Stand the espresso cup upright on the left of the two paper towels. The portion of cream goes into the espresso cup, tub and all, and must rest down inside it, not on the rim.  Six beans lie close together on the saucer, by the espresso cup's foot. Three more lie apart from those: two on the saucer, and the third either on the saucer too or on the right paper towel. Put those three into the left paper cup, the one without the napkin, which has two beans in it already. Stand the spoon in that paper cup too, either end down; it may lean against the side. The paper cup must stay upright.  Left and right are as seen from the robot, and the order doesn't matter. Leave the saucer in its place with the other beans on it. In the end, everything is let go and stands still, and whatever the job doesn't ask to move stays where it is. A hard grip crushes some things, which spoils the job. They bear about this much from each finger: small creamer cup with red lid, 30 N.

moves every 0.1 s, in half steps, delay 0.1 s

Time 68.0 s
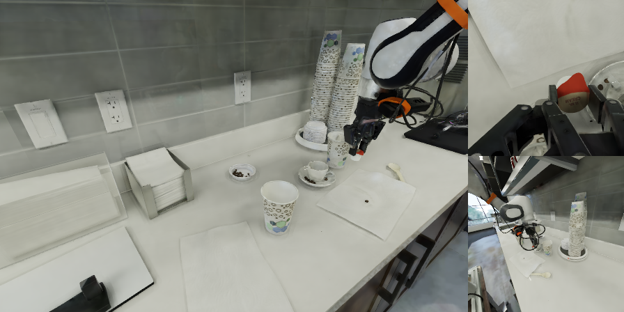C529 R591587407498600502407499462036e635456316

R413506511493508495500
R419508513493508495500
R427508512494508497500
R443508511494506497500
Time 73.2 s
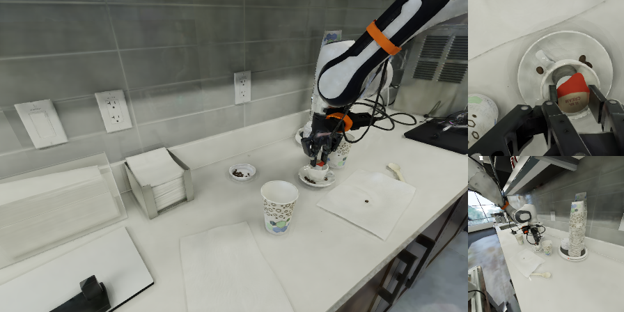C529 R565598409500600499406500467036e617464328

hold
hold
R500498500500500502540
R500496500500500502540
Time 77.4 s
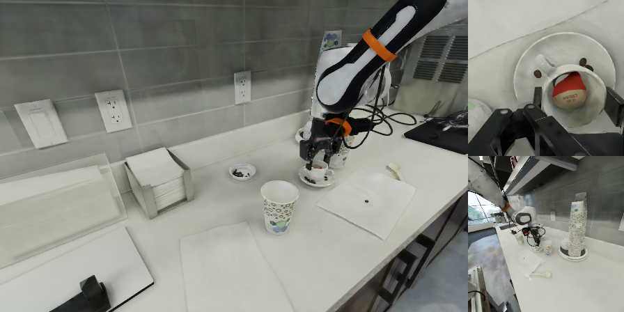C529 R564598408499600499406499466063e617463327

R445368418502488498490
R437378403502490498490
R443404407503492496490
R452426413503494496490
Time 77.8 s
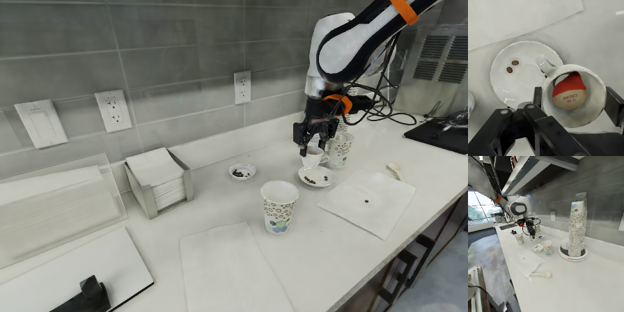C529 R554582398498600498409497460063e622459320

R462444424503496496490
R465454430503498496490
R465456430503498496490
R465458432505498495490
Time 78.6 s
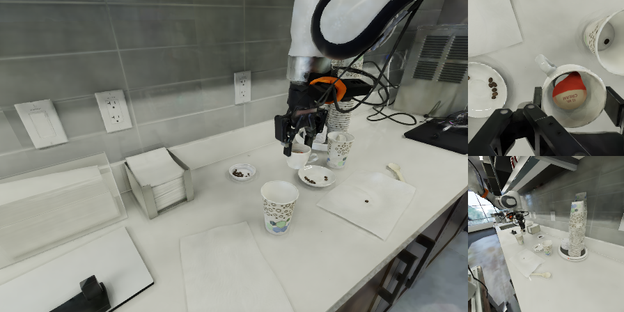C529 R536569374498600497413497451063e626456311

R455468435505498495490
R460472441505498495490
R458476439506498497490
R456478439506498497490
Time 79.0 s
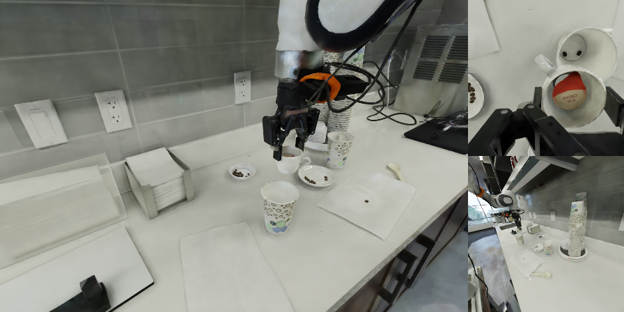C529 R529566365498600497414497449063e625456309

R461480447505498495490
R456486443505498495490
R450490442505498495490
R453496450505500495490
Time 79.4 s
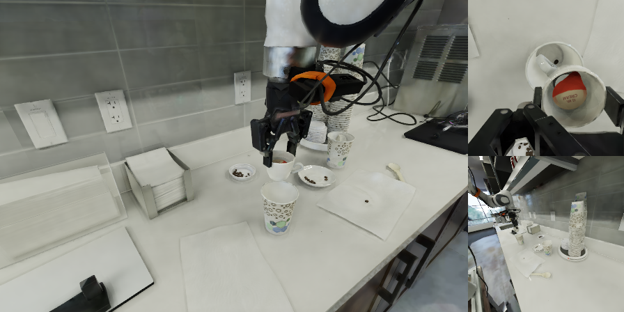C529 R522564355498600497416497445063e624456307

R449506448505500495490
R447512446505498495490
R454514458505500495490
R450520456505500495490
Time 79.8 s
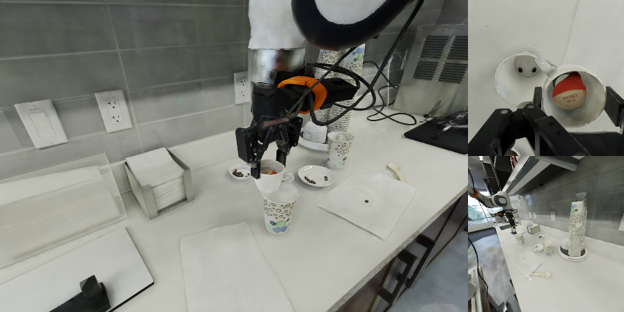C529 R515564345498600497418497443063e621457307

R445526453506498497490
R453522464506500497490
R449534462506500499490
R447542463506498499490
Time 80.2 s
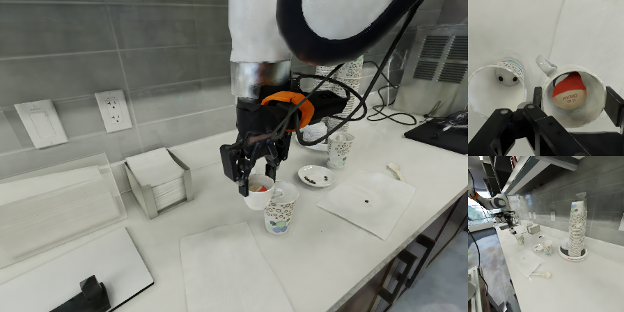C529 R509568337500600496420498440063e616458307

R454536474508500501490
R454548472508500501490
R454556472508500501490
R456568471506498501490
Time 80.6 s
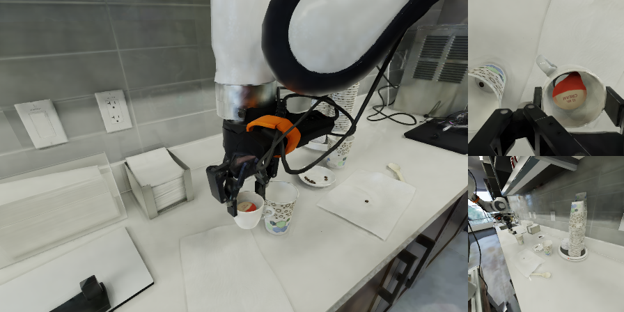C529 R504574331500600496422498438063e611460308

R456578473506498501490
R461582481506498501490
R466582486506498501490
R473576491506498501490
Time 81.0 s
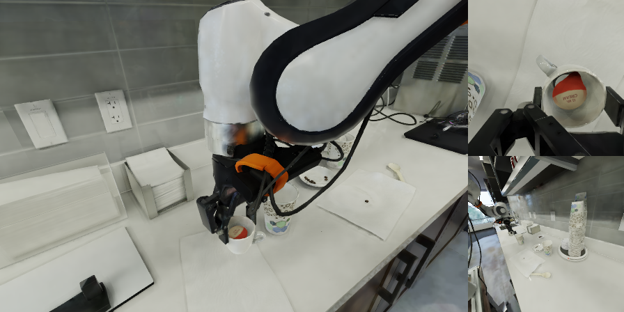C529 R500585326500600496424498435063e604464310

R477568497506498501490
R480550501508500501490
R482540502508500501490
R484532502506500501490
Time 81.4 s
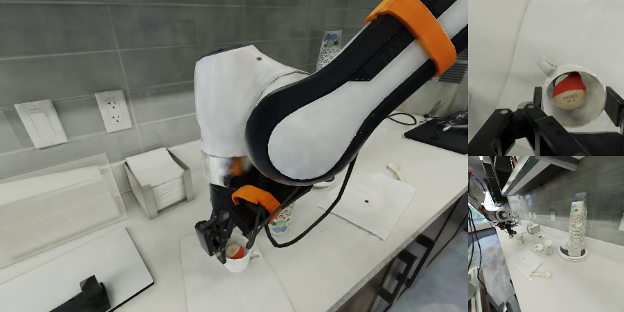C529 R498595325501600496425498434063e598467311

R484528502506500503490
R486524502506502503490
R488518504506502503490
R490518503506502501490
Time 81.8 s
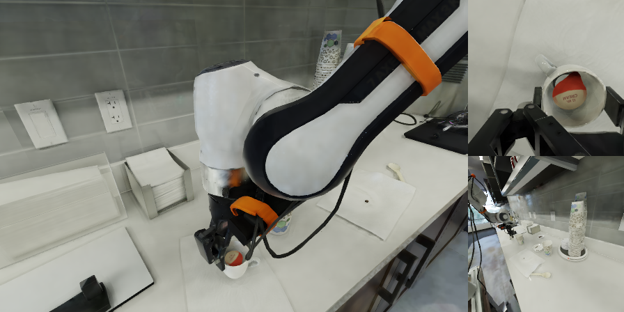C529 R497599324501600496426498433063e596469312

R490518503506502501490
R490520503508502501490
R489518506508502501490
R489516506508502503490
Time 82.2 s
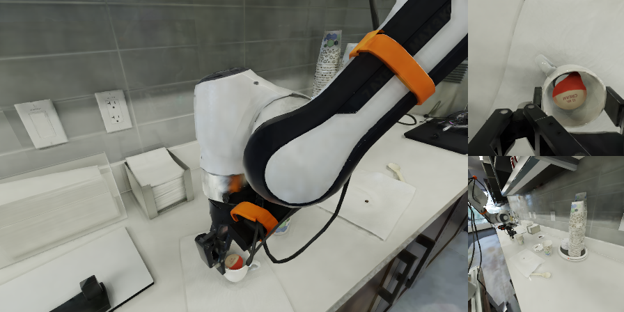C529 R498601324501600496426498433063e595470312

R489510506506502503490
R489506506506502503490
R491502505506502501490
R491502505506502501490
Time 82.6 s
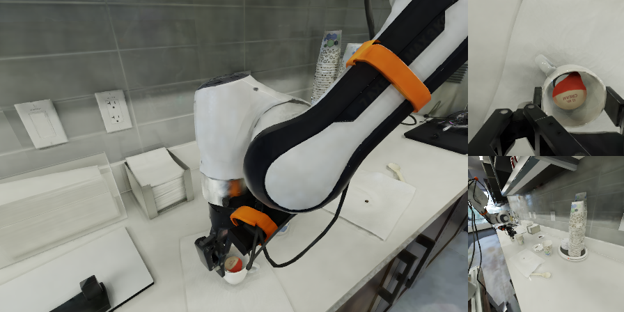C529 R497603324501600496426498433063e594471313

R493502505506502501490
R493502505506504501490
R494502503
hold
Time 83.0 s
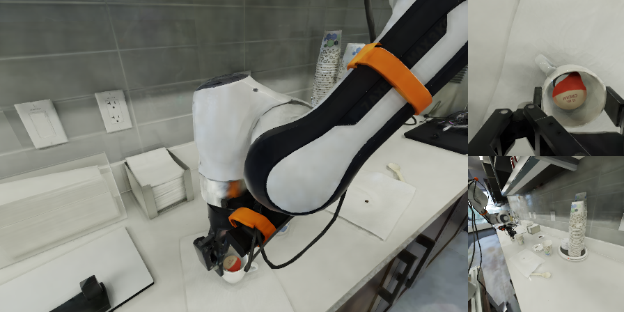C529 R496603325500600499425499433063e594471312

hold
hold
hold
hold
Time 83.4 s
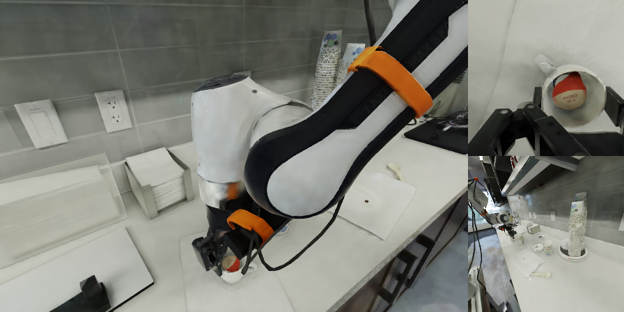C529 R496603325500600499425500434063e593471312

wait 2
R502500500500498500515
R502500500500498500515
R502500500500498500515
R502500500500500500509
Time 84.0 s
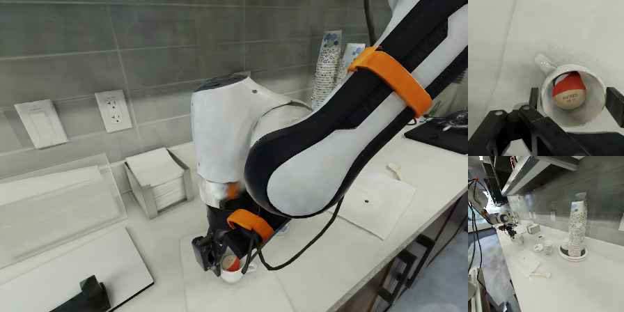C529 R496603325500600499425500434074e593471312

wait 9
R502466500
R504434499500498500500
R528398513500490500500
R556374525500484498500
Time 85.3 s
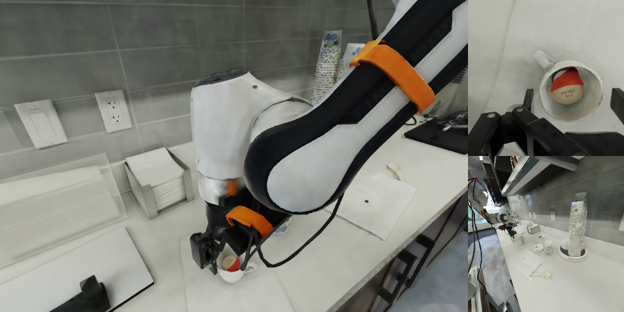C529 R495600325499600500425499434079e595470312

R581384534498482498500
R598408538496482497500
R603434531494482497500
R605456529494482497500
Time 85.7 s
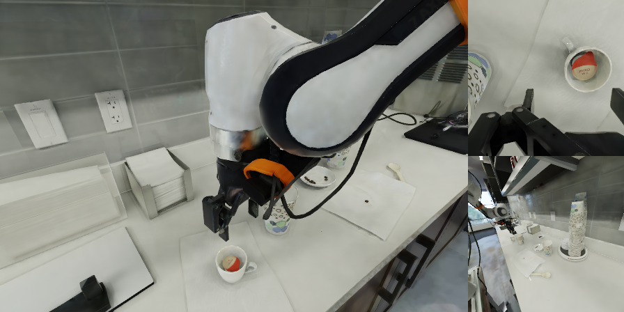C529 R502585332499600502430501428079e606463310

R604466527494482497500
R600472525496484499500
R600476527496484499500
R603478529496484499500
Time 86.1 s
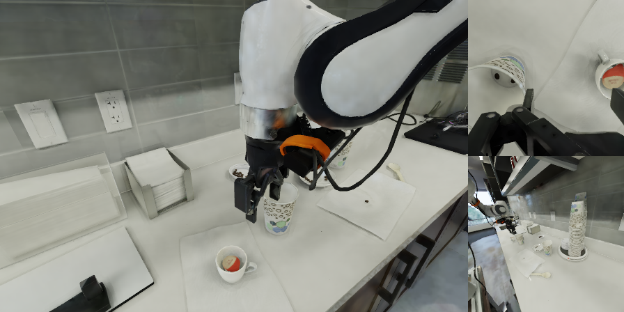C529 R514581339500600501436501423079e615459308

R594482526494486501500
R595486530494486501500
R595490532494484501500
R584492527496484503500
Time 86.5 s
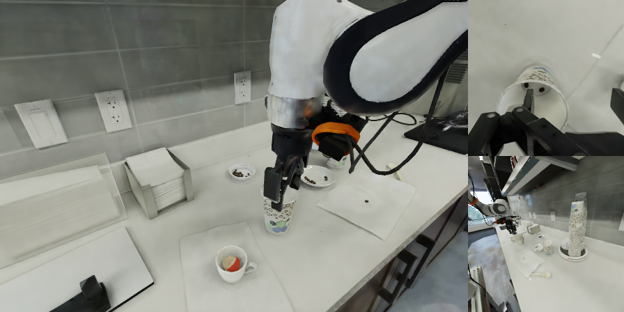C529 R527580345501600501441502419079e623456306

R584496527496484503500
R585500529497484504500
R574500525497486504500
R578504528497486504500
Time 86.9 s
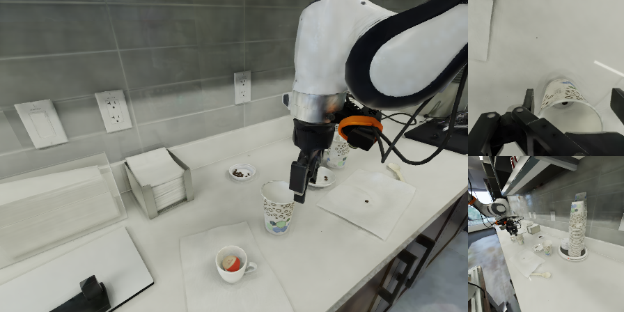C529 R538580351502600501447502416079e629455305

R581506530497486504500
R570506525497486504500
R572508529497486504500
R575512531499484504500
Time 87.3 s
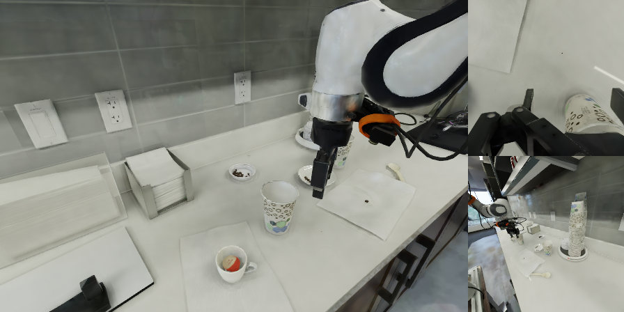C529 R549582356502600500451501413079e634454304

R562508524499486504500
R568512529499486504500
R573514533501484504500
R558510527501488504500
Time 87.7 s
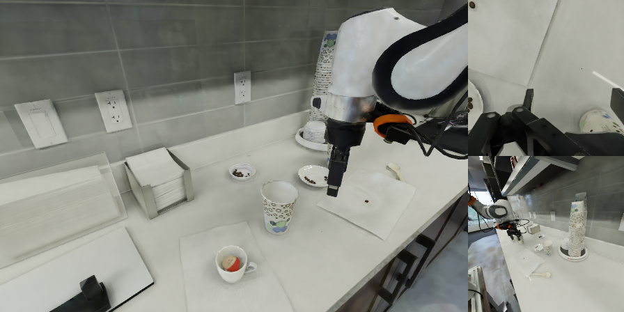C529 R558585361502600499456500410079e637454304

R564514530501486504500
R569516531501484504500
R575520537503482504500
R580524540503484504500
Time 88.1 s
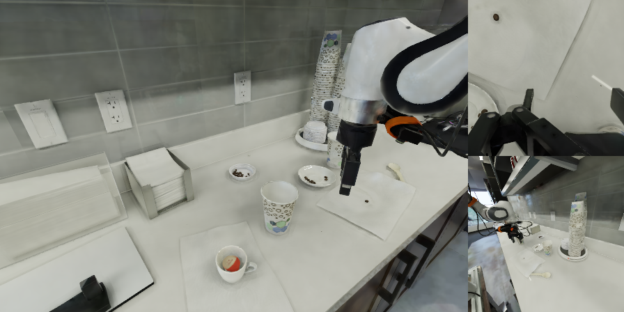C529 R567589366501600498461499408079e639454304

R578524538502484502500
R575524537500484502500
R569524533500484502500
R561522532500484502500
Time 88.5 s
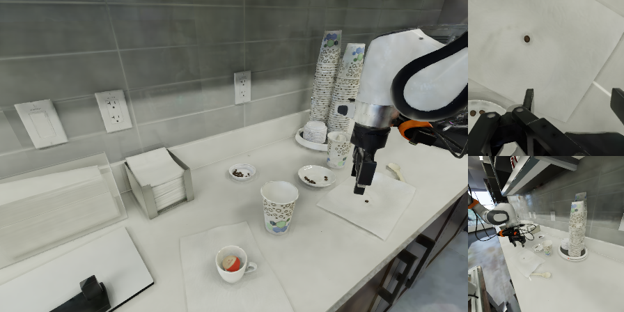C529 R578593372501600499467499406079e641454305

R546518524502488502500
R537518521502490502500
R531518518502490502500
R531518518500490502500
